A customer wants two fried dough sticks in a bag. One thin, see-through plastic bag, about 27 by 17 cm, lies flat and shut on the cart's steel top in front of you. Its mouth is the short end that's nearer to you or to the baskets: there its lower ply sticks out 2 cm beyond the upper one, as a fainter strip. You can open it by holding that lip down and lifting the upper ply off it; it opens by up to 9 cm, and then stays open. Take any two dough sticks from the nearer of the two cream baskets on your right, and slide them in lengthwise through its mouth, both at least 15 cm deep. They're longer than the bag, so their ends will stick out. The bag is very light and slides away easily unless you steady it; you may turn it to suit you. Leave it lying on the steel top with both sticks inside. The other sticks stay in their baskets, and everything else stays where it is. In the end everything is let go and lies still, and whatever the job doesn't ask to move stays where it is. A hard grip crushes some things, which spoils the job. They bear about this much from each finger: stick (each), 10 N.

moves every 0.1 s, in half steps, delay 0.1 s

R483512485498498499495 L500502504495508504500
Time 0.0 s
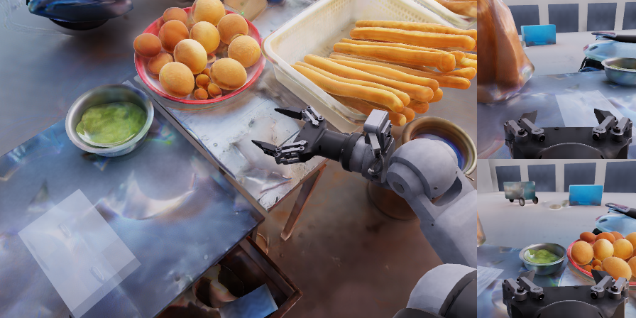C560 R510649358420530551554499584090e623656250 L413683268448528581584500554090e502659133

R467524467499496497495 L503502508492516507500
R456530455497494496490e525472504 L499504511489522512500e420490463
R452534453497494496493e534464513 L500504513486528515500e407486463
R451538450498492495490 L503508515483530516500
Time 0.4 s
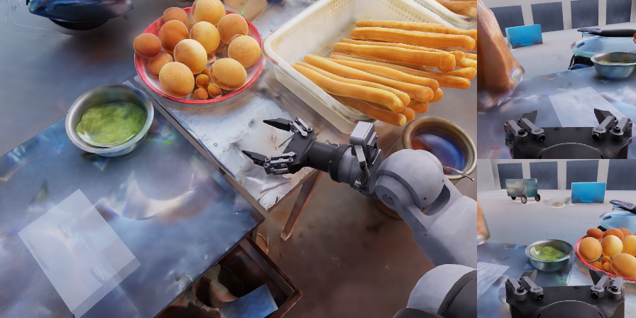C560 R502655351419533549551499586080e625653251 L414684270461531587592512538090e490658128

R451536450497494496493 L499504515485530517500
R451532450497494496489e517482524 L499506515486530515500
R451530450497494496492e520478535 L497506514485530517500
R452534448498492495489 L499506515485530517500
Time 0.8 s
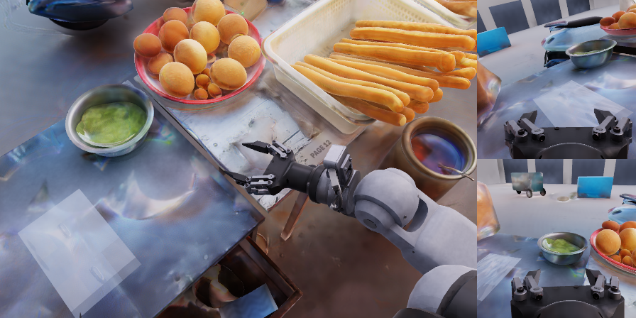C560 R492663342419536546548499587068e627651255 L415685273477537590596525514090e473654125

R451534450497492496493 L499504515485530517500
R450530452496492498490 L499504515485530517500
R450532452497494496493e499500545 L499504515486530515500
R452534453497494496489e500498552 L499506515486530515500
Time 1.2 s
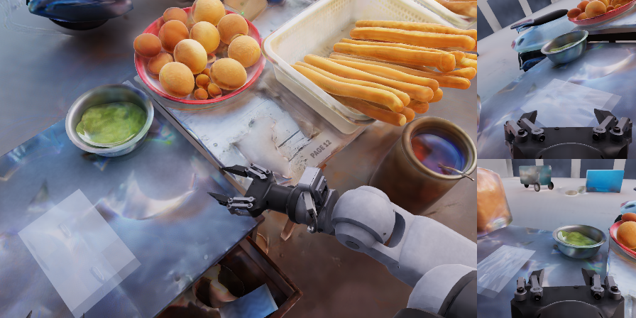C560 R483669332418539542545499589057e626652261 L416686276493545589593536490090e456650126

R452534448497492496492 L499506515485530517500
R454534454497494496489 L501506516485530517500
R454536454497494496493 L501504516485530517500
R451536455497494496490e474520541 L501504516486530515500
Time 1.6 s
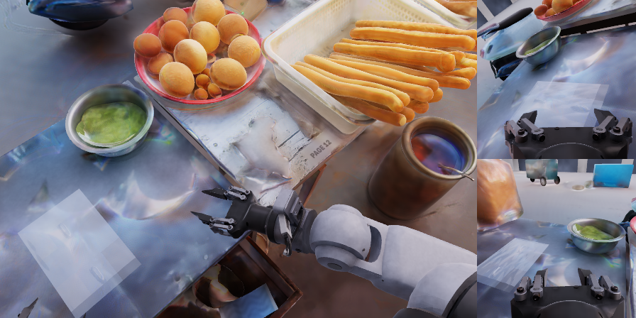C560 R474676323417542538541499591045e623655268 L417688279506555583583543465090e440645131

R453536456496494495493e474520545 L498504517486530515500
R454536454498494495490 L498506517485530517500
R454536454498494495492 L498504517485530517500
R452536453497494496489e461530523 L500504518487530516500
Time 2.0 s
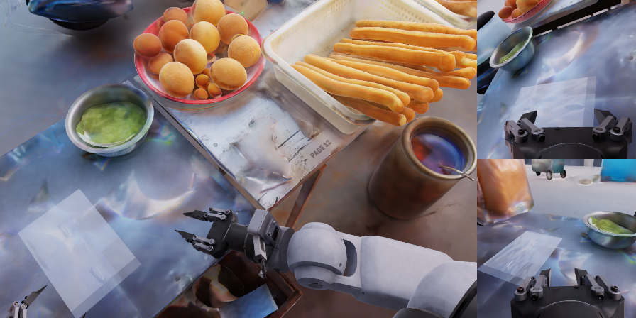C560 R465682315417545534538499593035e617660272 L417689281516564575570546446090e429642137

R453534456497494496492e461526527 L498504517487530516500
R452536453497494496490 L499504515487530516493
R453536456497496496493 L498502517489530517493
R454538454496494495490 L500502518489532517490
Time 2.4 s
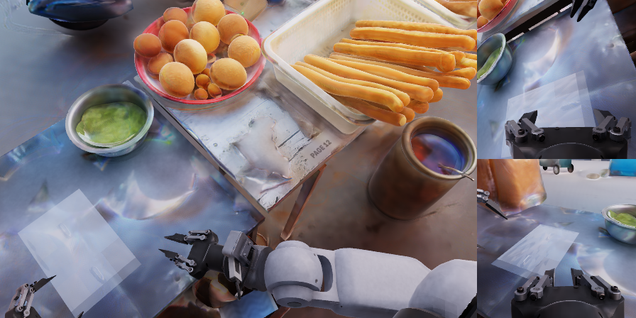C560 R456689306417547531535499594024e609666275 L417690284524573564550547427085e421642148

R453536456497494496492e455524522 L500502518489532517494
R454534458498496495489e455520526 L499502520489530517491
R454536454498494495493 L500502518489530517494
R452536453497494496493 L502502519490530515491
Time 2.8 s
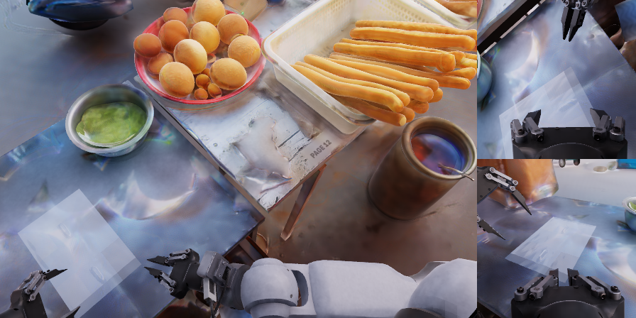C560 R447696297418550527531500595012e600671277 L418691286527581551526545415075e415643160

R455538457497494496500 L501502516490530515493
R459534461497494496491e456516516 L501504516489530517490e465474559
R466530467498496495493e459512522 L500502518489530517493e463464555
R479516480 L500502509493518510500
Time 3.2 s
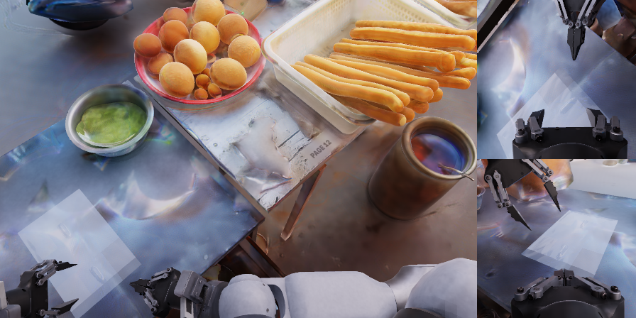C560 R438703289419553523528501596000e592675278 L418692289527588538500539408064e409640172

R490506488 L499502511493518510494
L500506509488528514495e474470550
Re498492535 L503502520489532517491e472460560
Re498488544 L497504514488530519494
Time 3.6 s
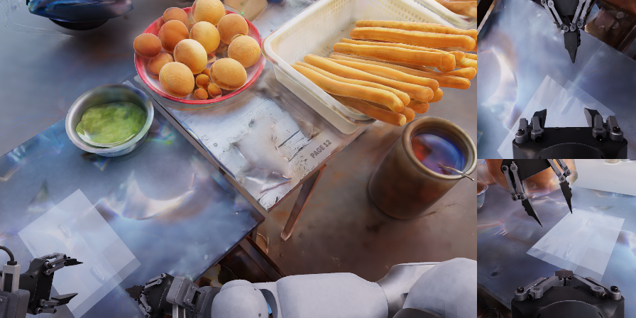C560 R438704288419553523528502596000e589675279 L418692291525593528481533407058e405636181

L502506514489530517491
L503504515489532517494e483466559
L502504514487532516491e481454560
Re496486543 L499502515486530518493
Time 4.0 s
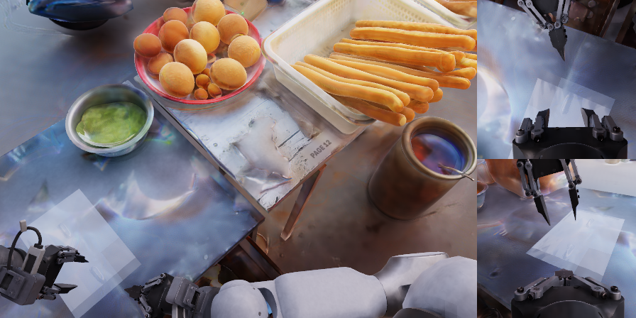C560 R437704288419553523528501596000e589674285 L418693294517598513454519413047e402629194

Re497484550 L499504515489530517490
L502504517489532517493e491456556
L498504508493518510500e487450534
L498502508493518510494
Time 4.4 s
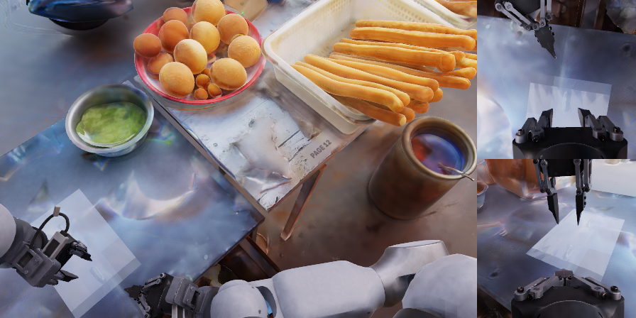C560 R437703288419553523527500596000e588673289 L419694297510599505439510421039e400623203

Re495484545 L495504506490524515495
Re492482550 L504502513491524513494e499462545
L500502509493518510500e498456535
L494500504496508507500
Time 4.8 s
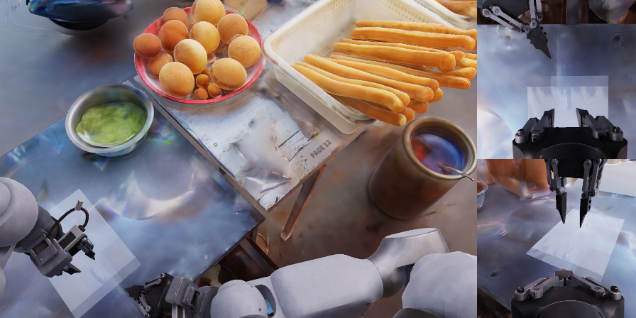C560 R437703288418553523527500596000e587671293 L419695298502600498427500431033e400617210

hold
hold
hold
hold
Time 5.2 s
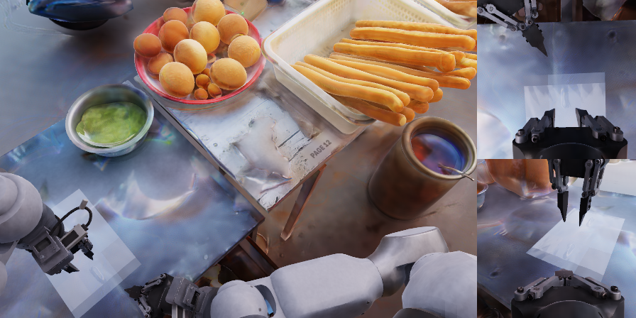C560 R437704288419553523528501596000e587671294 L418695298501600497427499432033e400614211

hold
hold
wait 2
R478512507 L499520497
R456526511 L500540496
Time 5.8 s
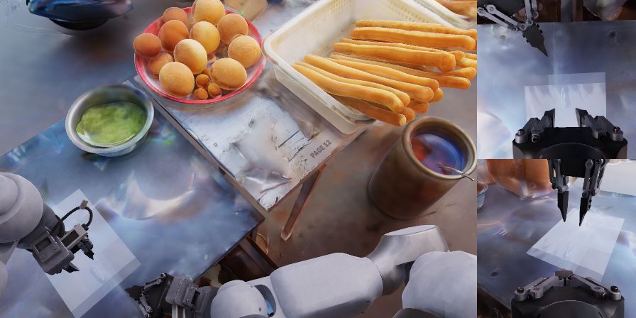C560 R435705289419553523528501596000e584672294 L418696299500600498427499432033e400614212

R444532512 L503554490e498494499
R446534513e446506517 L501554489e496484503
R461530509e461498523 L493542492499500502492
R478524507 L496538495498500499492
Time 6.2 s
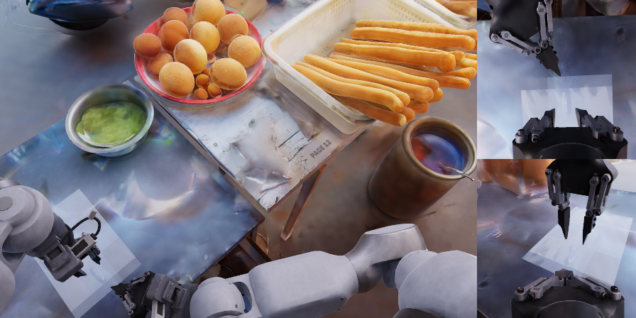C560 R426711291419553523528501596000e577673296 L419706298501600498426499432029e400613212

R489524499 L500536496498498499487e500486509
R492522498 L498536495498498499491e499478511
R496514498 L494520495499500502477
R499508497e493492519 L493510496499500502481
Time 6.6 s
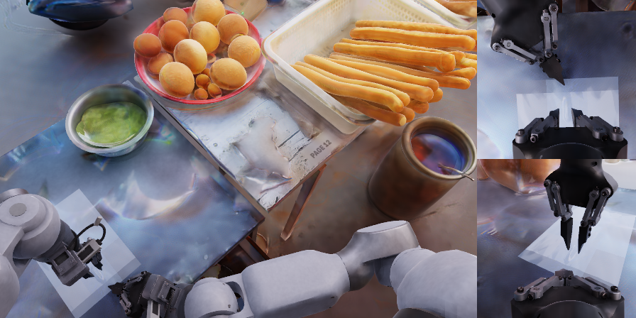C560 R425714292418553523528501596000e575672298 L419711297501600498427499432007e400612213

R501506498e493490521 L498504499500500500490
R502506496 Le497474510
R502506496 Le497468510
R504506497 L498500499
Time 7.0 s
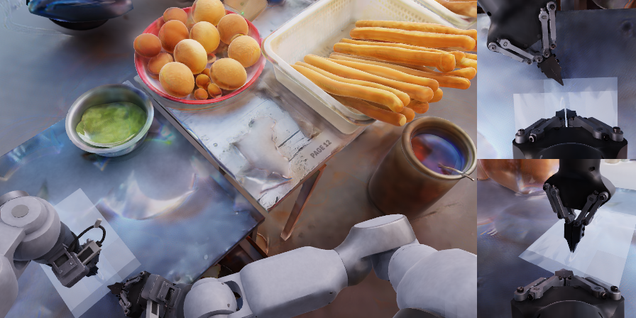C560 R425714292418553523528500596000e574672300 L419711297501600498427499432003e399609214

R504506497 L498480499
R501506498e495492518 L498460499
R501504498e494490520 L500444500
R503504499 L500440500e495440502
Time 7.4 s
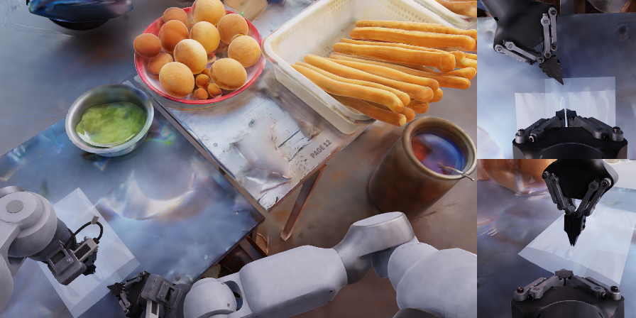C560 R424714291418553523528501596000e574671301 L419705297501600497427499432003e399605214

R503504499 L499438502e495432502
R503504499 L497440501
R503504499 L499446502
R503504499e495490518 L499452502
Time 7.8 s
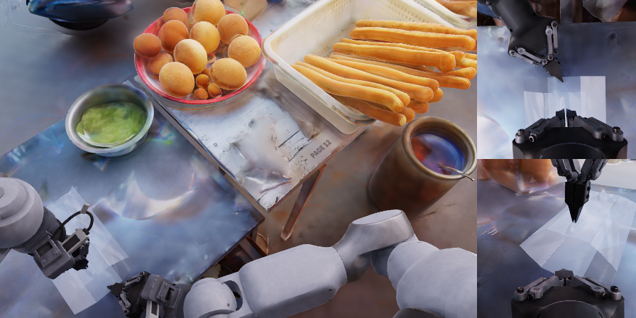C560 R425714291418553523528501596000e574670302 L419693297501600497427499432003e398595214

R515482497e507486522 L497472501e503452504
R529458492 L497488501e504454506
R534438491 L494496499499494502498
R529420492499500506500 L497500496499488502498
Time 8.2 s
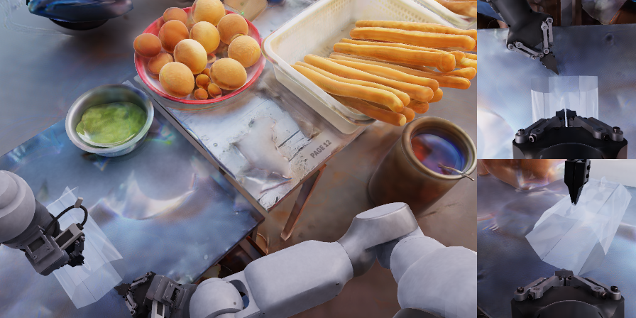C560 R431710290420555523527500596000e577668305 L419690297501600498427499431003e398591214

R531422509502500505514 L497500496500484500498
R536426521500498504506 L497500496500480500498e504474502
R538432535500498504506e540448550 L496500495500478500498e503470504
R537438542501498503500e540440554 L495498497499480502498
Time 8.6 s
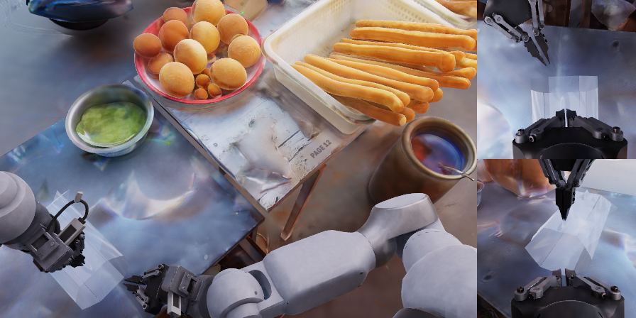C560 R440700293420556521526501596005e585662309 L419690297502600498437499422003e398589214

R535440545503498504505 L495500497499480502498
R533440544501498503500 L495500497500480500498
R535440545501498503506 L495500497500478500498
R534438547503496504500e546426537 L492500498500478500498e502476501
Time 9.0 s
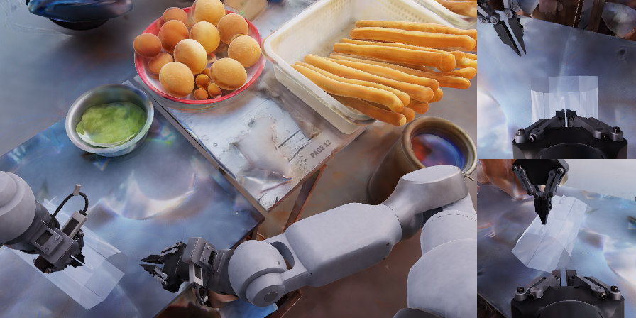C560 R450691303421558520524501597011e596647318 L419690297502600498451499413003e399587214

R535442545503496504506e547418535 L492500498500478500498e504474502
R534442547503498504505 L487498500501478503498
R536442543501498503507 L486498502501478503498
R535440545501498503505 L488500501502478501498
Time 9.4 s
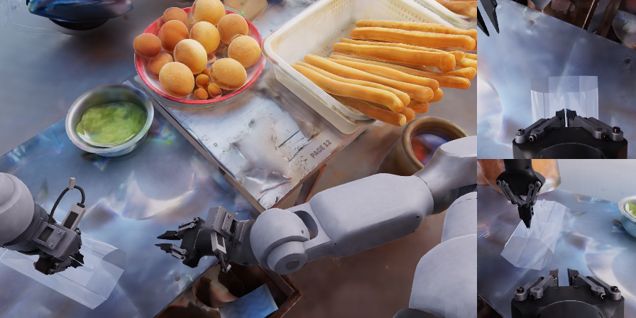C560 R459684312421559518522501597018e607631322 L419690297502600498464499407003e399586214

R535442545503496504507 L487500500500478500498
R535444545504496502505 L487500500500478500498e504482502
R535444545504498502506 L486500502501478503498e503480504
R533442544503498504500 L481498502501478503498
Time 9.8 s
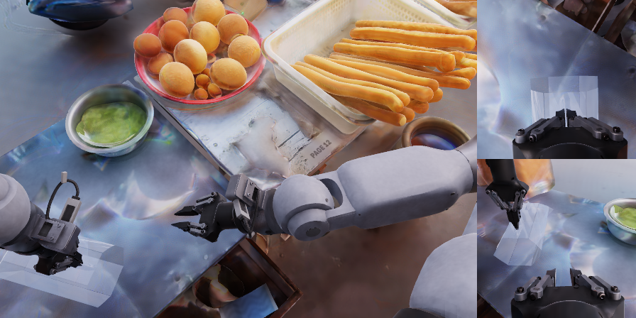C560 R468676321422560516520501598025e616614321 L418690297503600498478499402003e399585214

R535446545502496501506 L483498502501478503498
R537446546504496502505 L480500503501478503498
R535448550504498502507 L483500502500478500498
R536452548502498501505 L481500502500478500498
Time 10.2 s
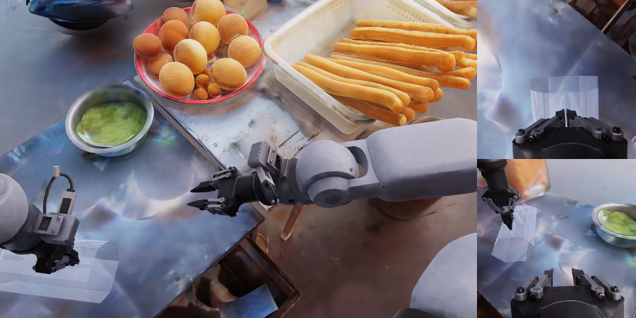C560 R477668330422561513518502598032e624598316 L416690297503600499493499400003e399585214

R535448550504498502507 L479500502501478503498
R537450551504498500505 L479500502501478503498e502484501
R536450548504498500506 L479500501501478503498e502484501
R536450548504498502500 L474498502501478503498
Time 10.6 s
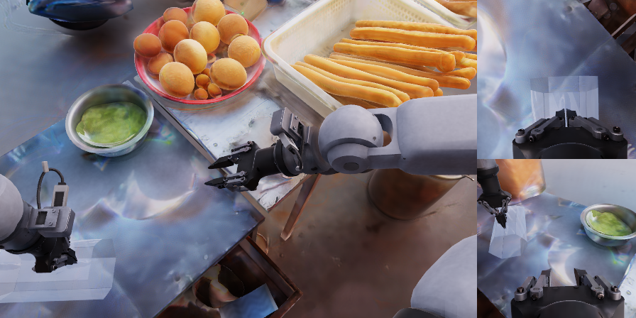C560 R486660339423562512516501599039e628584310 L415690298503600499508499400003e399585214

R538450549504496502506 L476498503501478503498
R538452549503496499505 L474498502501476503498
R534456547504498500507 L477500502501478503498
R527460539504498502505e503462477 L477500502501482503498
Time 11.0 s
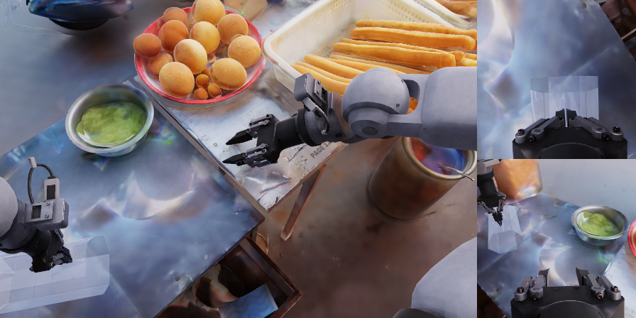C560 R495653347423563510514501599046e630575304 L412690298503600499522498402003e399585214

R521466529e502468483 L479500501501486503498
R509478518 L481500502501492503498
R505482512 L484500501501494503498
R505480512 L487500500
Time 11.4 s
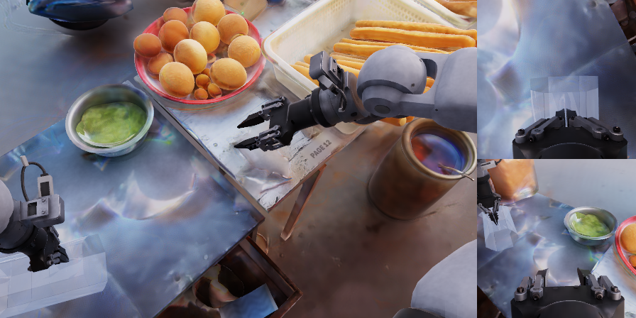C560 R498650351423564510514501599047e631571302 L411690298503600499526498403003e399585214

R506480514502498501500 L487500500501494503498
R503482511 L487500500e504480502
R502480510 L487500500e504480502
R503482508 L487498500
